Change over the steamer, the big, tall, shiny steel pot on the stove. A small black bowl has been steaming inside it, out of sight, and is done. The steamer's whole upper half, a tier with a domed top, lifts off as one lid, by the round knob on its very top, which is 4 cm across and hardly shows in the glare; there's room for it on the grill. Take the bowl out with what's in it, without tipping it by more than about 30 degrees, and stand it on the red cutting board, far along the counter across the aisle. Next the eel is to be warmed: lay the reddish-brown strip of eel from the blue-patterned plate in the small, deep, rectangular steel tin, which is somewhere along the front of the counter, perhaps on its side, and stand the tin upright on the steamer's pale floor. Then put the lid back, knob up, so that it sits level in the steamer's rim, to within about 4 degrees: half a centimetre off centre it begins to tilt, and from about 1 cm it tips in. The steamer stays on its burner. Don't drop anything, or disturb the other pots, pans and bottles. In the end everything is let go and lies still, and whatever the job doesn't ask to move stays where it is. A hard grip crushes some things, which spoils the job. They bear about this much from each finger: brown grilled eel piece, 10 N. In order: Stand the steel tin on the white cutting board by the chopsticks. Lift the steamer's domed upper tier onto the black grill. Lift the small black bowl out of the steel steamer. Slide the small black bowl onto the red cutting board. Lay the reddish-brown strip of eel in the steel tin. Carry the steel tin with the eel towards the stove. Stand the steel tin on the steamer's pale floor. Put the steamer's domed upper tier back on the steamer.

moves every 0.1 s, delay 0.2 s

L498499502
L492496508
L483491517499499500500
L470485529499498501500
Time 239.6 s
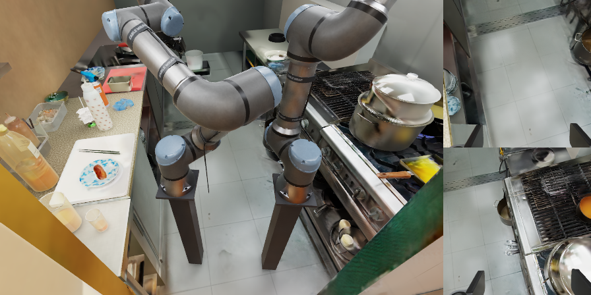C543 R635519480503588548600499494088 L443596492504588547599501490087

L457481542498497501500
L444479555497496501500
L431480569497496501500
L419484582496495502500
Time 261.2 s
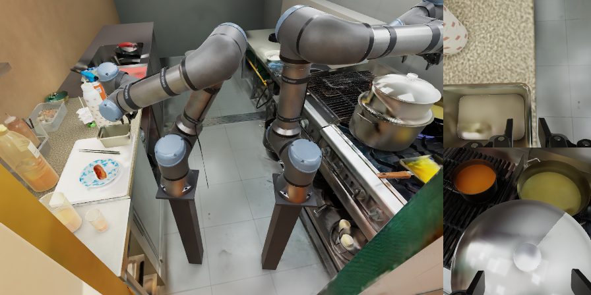C543 R703602475544585530556500417088 L381662465484595528598511519029

hold
hold
hold
hold
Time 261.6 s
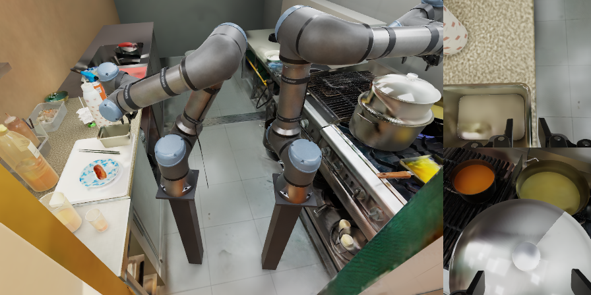C543 R702602475544585529556500417088 L381662465484595528598511519029

hold
R503505502500500500478
R506510504500500501478
R509515506500500501478
R508516506
R509517507500500500491
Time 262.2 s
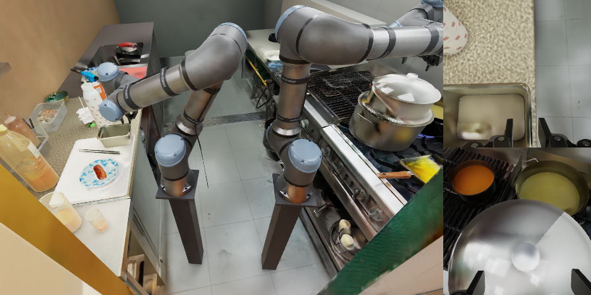C543 R703603475544585529555500417075 L381662465484595528598511519029

R509519507
R510520507
R509518506
R509518506
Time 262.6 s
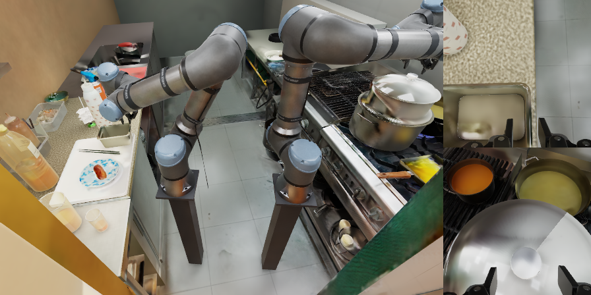C543 R705607476544585529555500417066 L381662465484595528598511519029

R509517506
R509517506
R508516506
R507514505
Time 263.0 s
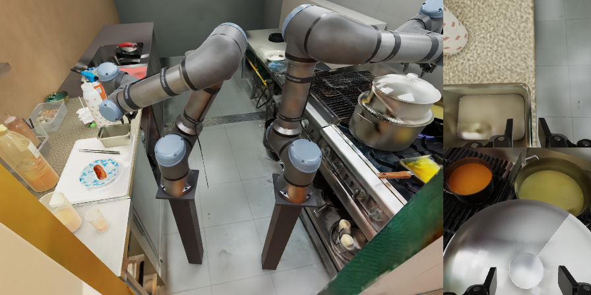C543 R708611478545585529555500417066 L381662465484595528598511519029

R506512505
R505511504
R503508503500500501460
R502506503500500501460
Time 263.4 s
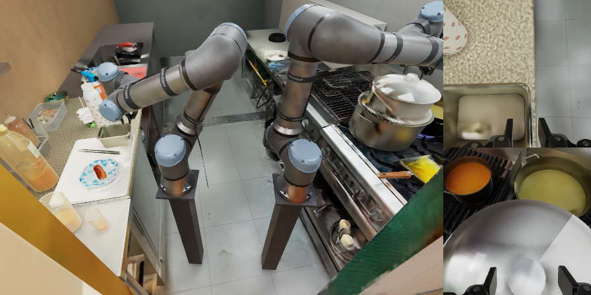C543 R710614479545585529555500417066 L381662465484595528598511519029

R501504502500500501460
R500502502
R500501501500500500460
R500501501500500500460
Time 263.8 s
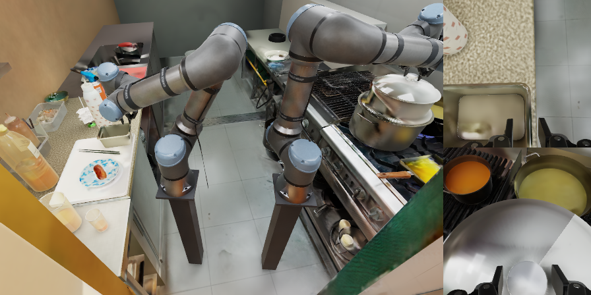C543 R710616479544585529555500417041 L381662465484595528598511519029

R500501501500500500460
R500501501500500500460
hold
hold
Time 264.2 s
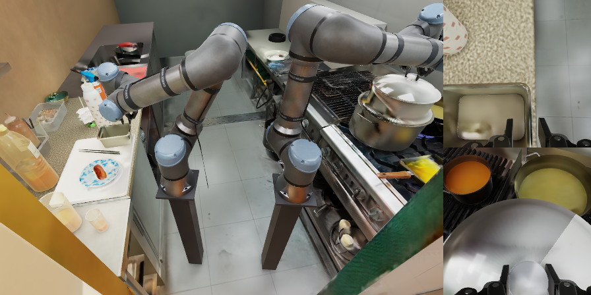C543 R710616479544585529555500416041 L381662465484595528598511519029

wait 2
R500495500
R500489500
R500483500
R500477500
R500475500
R500479500
R500484500
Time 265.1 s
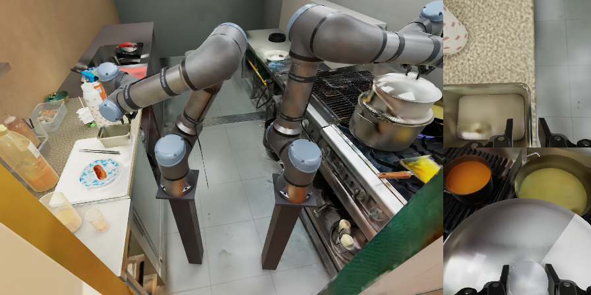C543 R710613479543585529555500416041 L381662465484595528598511519029

R500489500
R500492500
R500493500
R500494500
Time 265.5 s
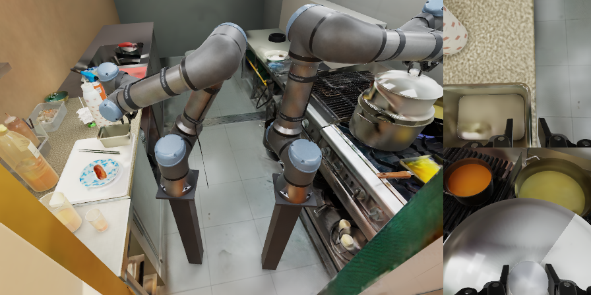C543 R710610479543585529555500416041 L381662465484595528598511519029

R500496500
hold
hold
hold
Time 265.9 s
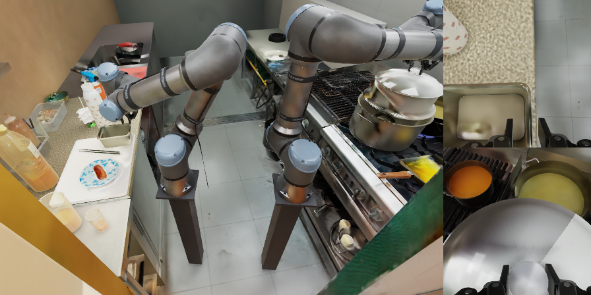C543 R710609479544585529555500417041 L381662465484595528598511519029

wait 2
R501500510500498500490
R502498538500494500490
R501497579500489500490
R494497625500483500490
R493498610499485500490
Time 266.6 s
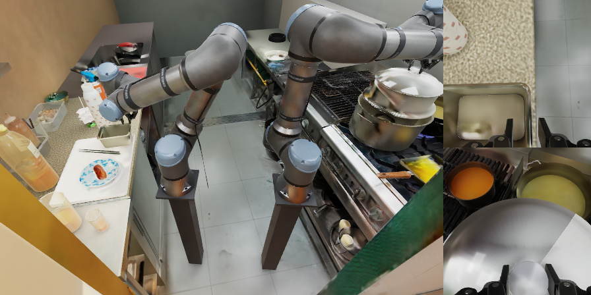C543 R710608484544585531558500418041 L381662465484595528598511519029

R481502637499482500490
R483503604499486501490
R469507628500483501490
R474507597500487501490
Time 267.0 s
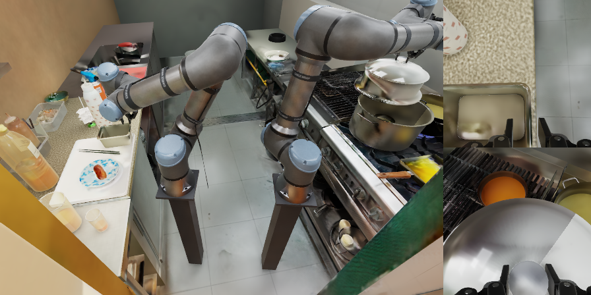C543 R709607514539585536568500427041 L381662465484595528598511519029

R461511615500485500490
R453513616500485500490
R461512592500488500490
R464511576500490500490
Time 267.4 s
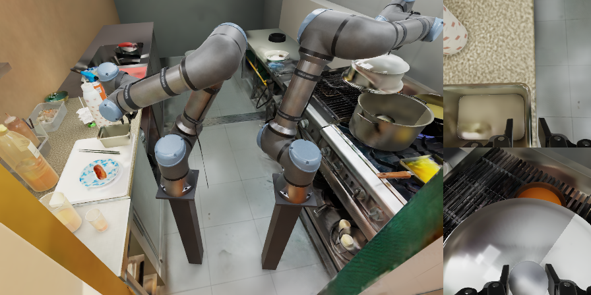C543 R702609540534585541577500436041 L381662465484595528598511519029

R476508548499494500490
R485506529499497500490
R492504516
R496503508
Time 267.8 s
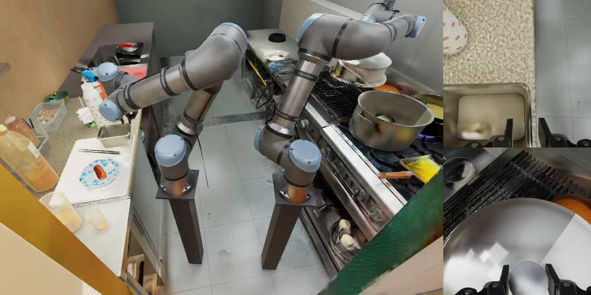C543 R695611557531585543581500442041 L381662465484595528598511519029

R498502504
R499502502
hold
hold
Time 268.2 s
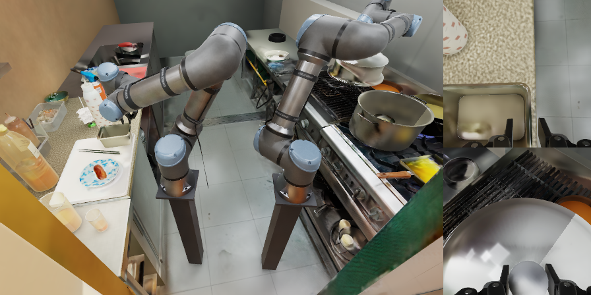C543 R693611560531585543582500442041 L381662465484595528598511519029

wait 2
R501513502
R503547509500499500490
R503590516
R499627520500498501490
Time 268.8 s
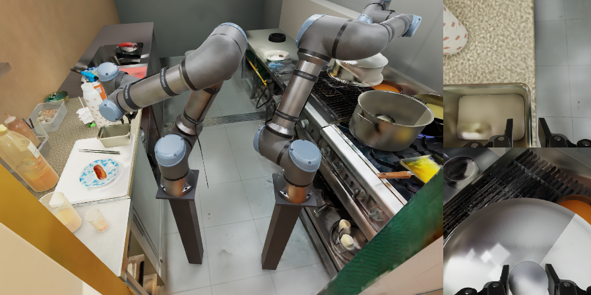C543 R693613560531585543582499442041 L381662465484595528598511519029

R498610516
R493613512
R491593507
R492567504
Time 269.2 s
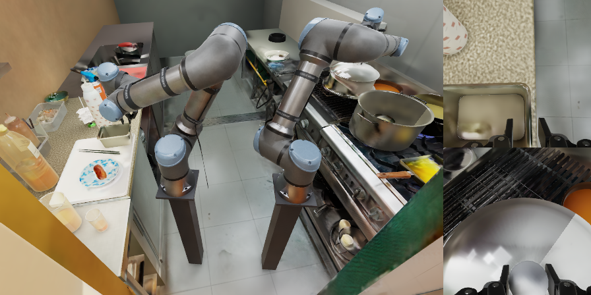C543 R694636564530585543582500443041 L381662465484595528598511519029

R494544502
R497524501
R498512500
R499505500
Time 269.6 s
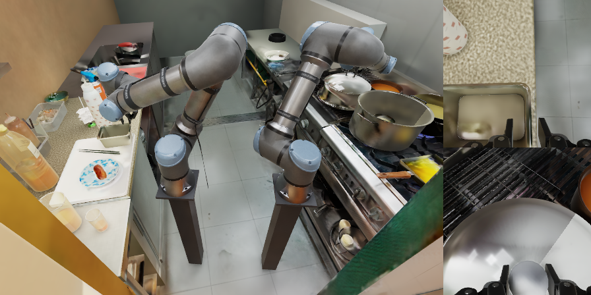C543 R692655566529585543583500444041 L381662465484595528598511519029

hold
R501497500
R501495500
R501495500
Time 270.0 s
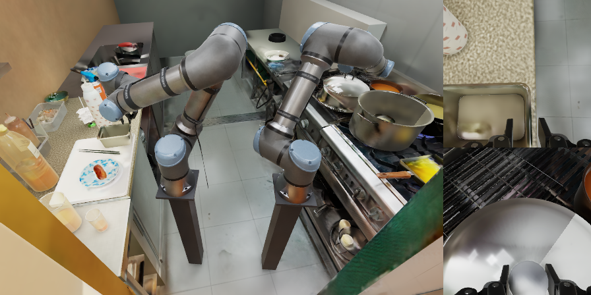C543 R692658566529585543583500444041 L381662465484595528598511519029

R501495500
R501495500
R501496500
R501497500
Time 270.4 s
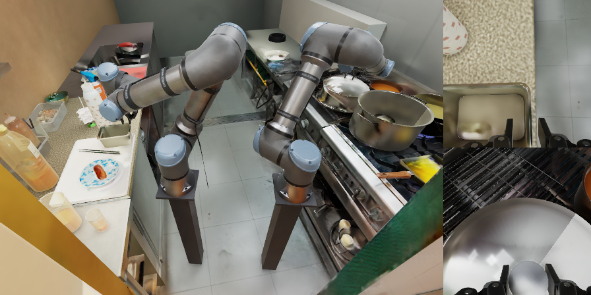C543 R692657566529585543583500444041 L381662465484595528598511519029

hold
hold
hold
hold
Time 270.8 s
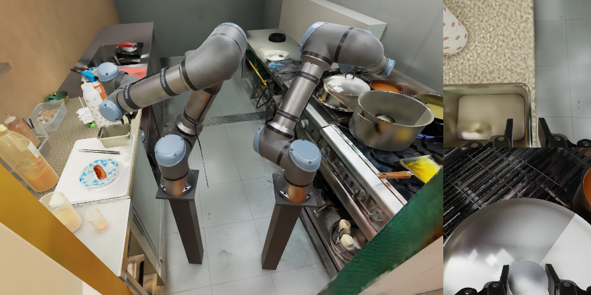C543 R692656566529585543583500444041 L381662465484595528598511519029

R499502500
R499504500
R499505500
R499506499
R499506500
R499507500
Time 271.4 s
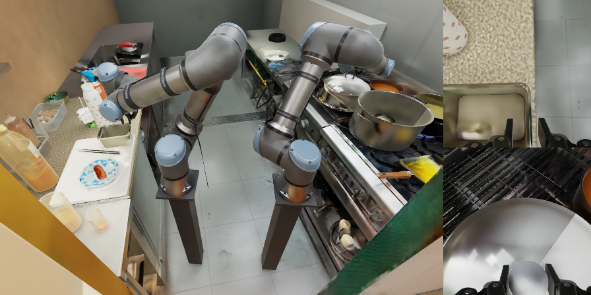C543 R692656566530585544583500444041 L381662465484595528598511519029

R500507500
R499508500
R499508500
R499508500
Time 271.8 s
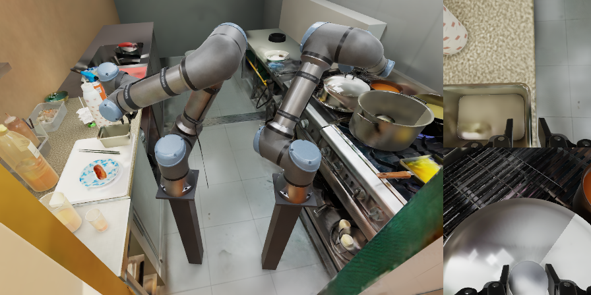C543 R692657566530585544583500444041 L381662465484595528598511519029

R499508500
R499508500
R499507500
R499506500
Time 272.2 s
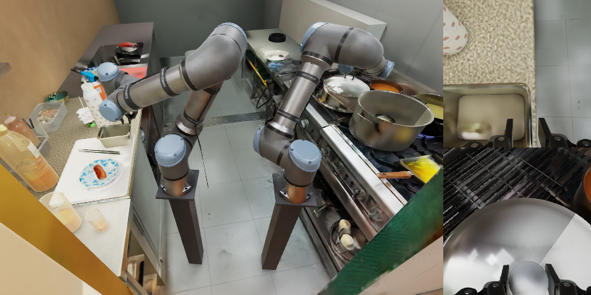C543 R692658566530585544583500444041 L381662465484595528598511519029

R499505499
R500505499
R500504500
R500503500
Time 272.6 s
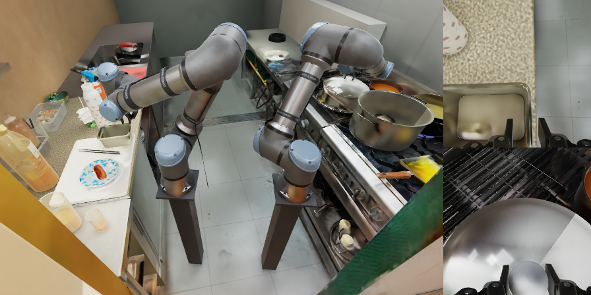C543 R692659565530585544583500444041 L381662465484595528598511519029

R500502500
R500502500
R499502500
hold
R500501500500499500517
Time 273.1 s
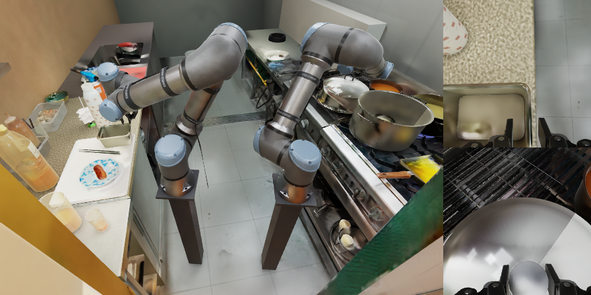C543 R692659566529585544583500444041 L381662465484595528598511519029

R500500500500499500517
R500500500500499500517
R500500499500500500517
R500500499500500500517
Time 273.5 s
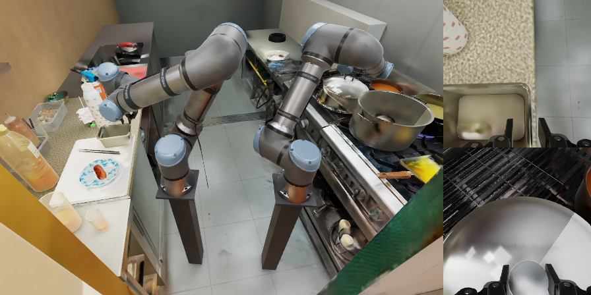C543 R692660566529585544583500444041 L381662465484595528598511519029

hold
hold
hold
hold
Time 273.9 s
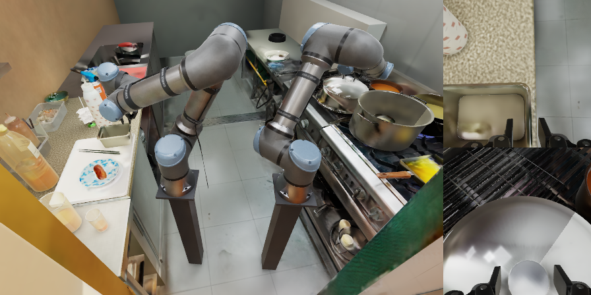C543 R692660565529585544583500444058 L381662465484595528598511519029

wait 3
R499494499
R498488497
R497484496
R496481495
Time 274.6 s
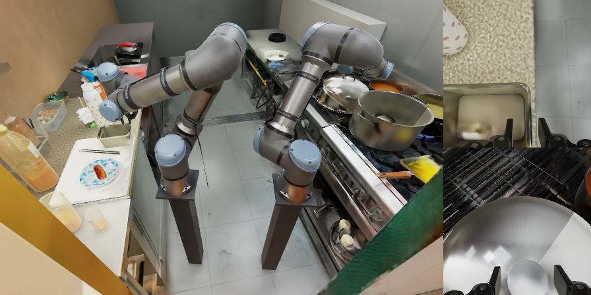C543 R692659565529585544583500444058 L381662465484595528598511519029

R496479494
R496478494
R495477493
R496482495
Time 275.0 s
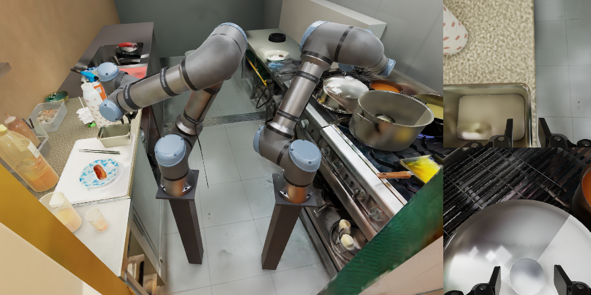C543 R691655564529585544583500444058 L381662465484595528598511519029

R497487496
R498493498
R499497499
hold
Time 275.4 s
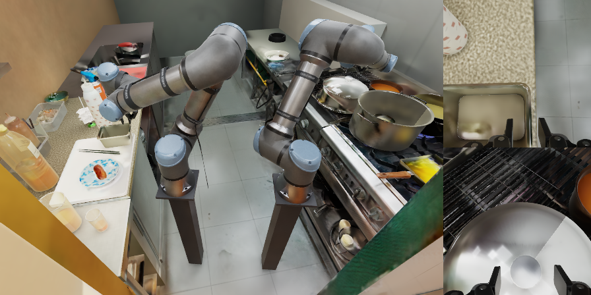C543 R690650563529585544583500444058 L381662465484595528598511519029

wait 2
R506498487499500500500
R520491451495501501500
R535483399490502503500
R532485405491502503500
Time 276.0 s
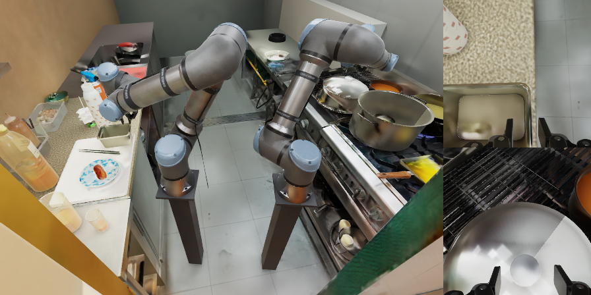C543 R691649562529585544583500444058 L381662465484595528598511519029

R535480361487503505500
R524485391490502504500
R518483354488502507500
R510488387491502506500
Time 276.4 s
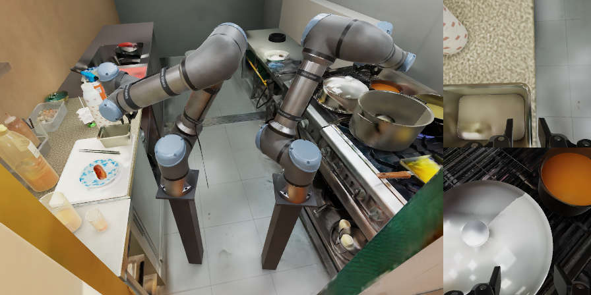C543 R700644534527590535582497443058 L381662465484595528598511519029

R500487357489502508500
R496491391492502507500
R485492374491502509500
R476494377492502510500
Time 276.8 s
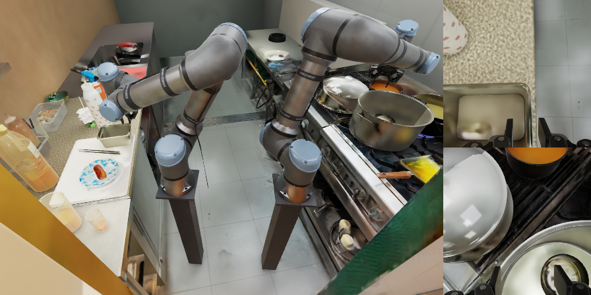C543 R702641503523594526581497442058 L381662465484595528598511519029

R474497393494501509500
R478499423496501507500
R485500453498500504500
R491501475
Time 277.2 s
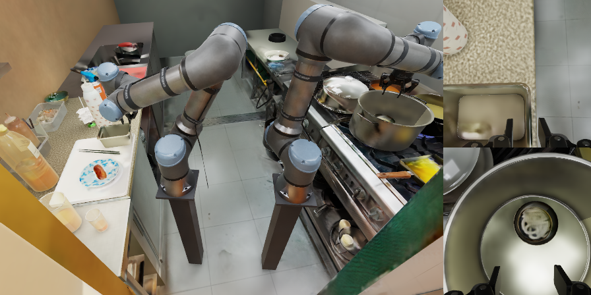C543 R696639475516597521581499441058 L381662465484595528598511519029

R495501488
R498501494
R499501497
hold
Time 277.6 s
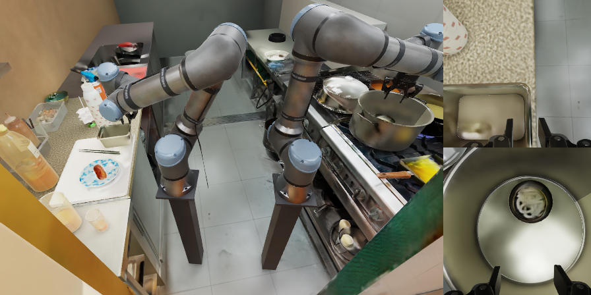C543 R694639469514597520581500441058 L381662465484595528598511519029

hold
hold
hold
hold
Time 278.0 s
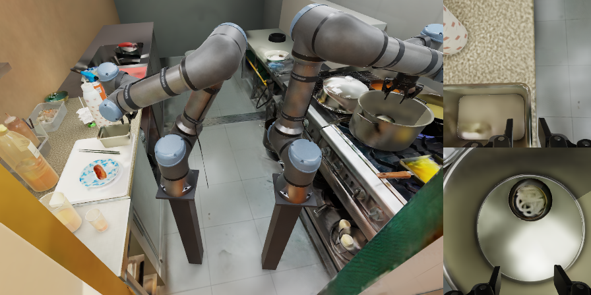C543 R694639469514597520581500441058 L381662465484595528598511519029

R503503502500502500500
R511511505502506500500
R522524509504511499500
R534538513508518499500
R544552516511523499500
R550563517514528499500
R552570517516531499500
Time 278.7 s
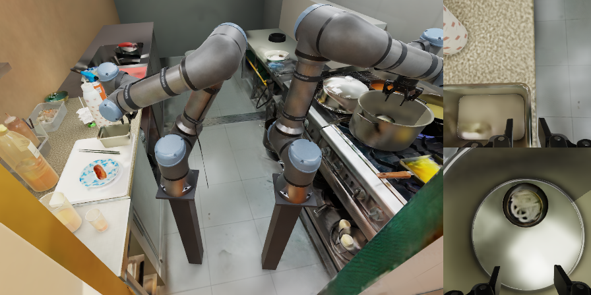C543 R700645471517596522574502433058 L381662465484595528598511519029

R549573516517532500500
R544572514517532500500
R536566511517529501500
R528556509515525501500
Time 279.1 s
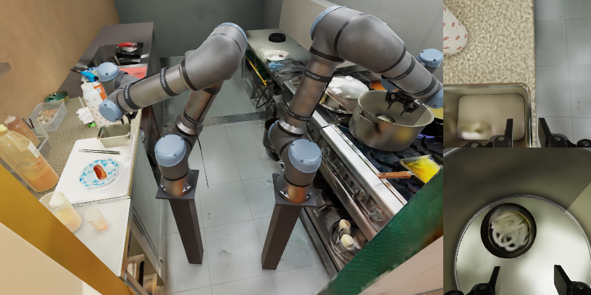C543 R712662475525592529554512417058 L381662465484595528598511519029

R519542506511518501500
R512528503507512500500
R507517502504507500500
R503509501502504500500
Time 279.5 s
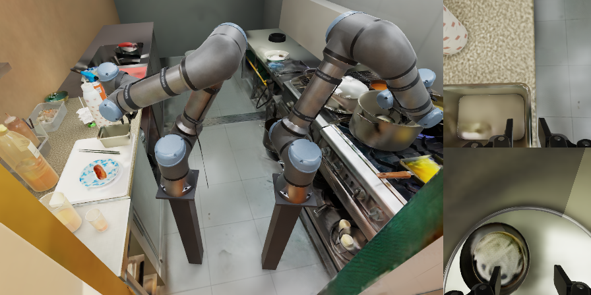C543 R719673477530589534539521410058 L381662465484595528598511519029

R502505500
R501503500
hold
hold
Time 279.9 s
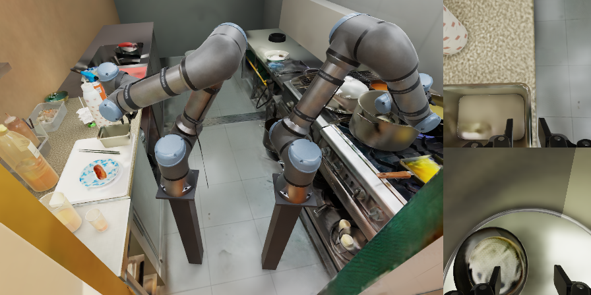C543 R720676478532588535535523409058 L381662465484595528598511519029

R501505501500500500470
R503509503500500500470
R504512504500499500470
R503510504
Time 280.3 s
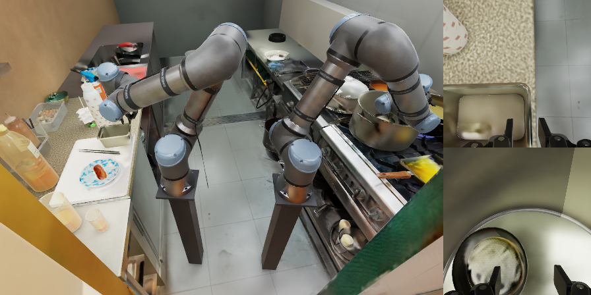C543 R720677478532588535534523409058 L381662465484595528598511519029

R504510505500499500482
R504510505
R504510505
R504510505
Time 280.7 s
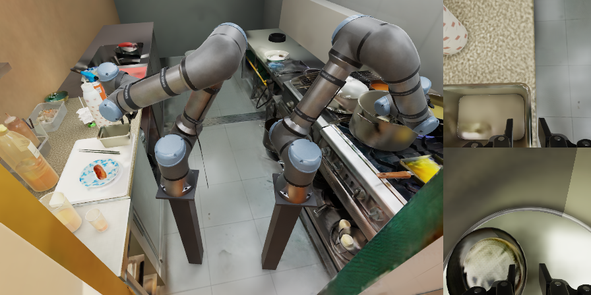C543 R721680478532588535534524409028 L381662465484595528598511519029

R503508505
R503507504
R503507504
R502504503500500500472
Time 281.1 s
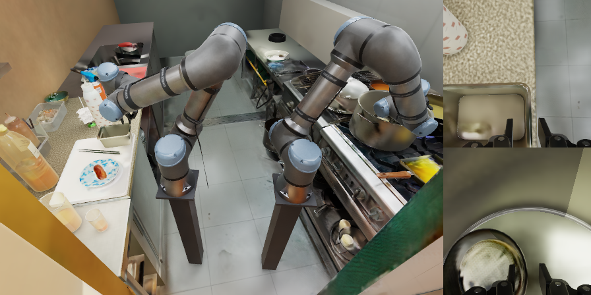C543 R722683479531588535535524409028 L381662465484595528598511519029

R502503502500500500472
R501501502500500500472
hold
R501499501500500499484
